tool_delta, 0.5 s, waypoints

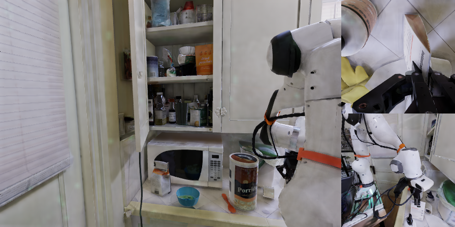R 559 421 755, 6 98 21, -97 1 24, 10. Camera 551, 0 11 99, 100 1 0

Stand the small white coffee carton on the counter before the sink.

R502500499499500500499
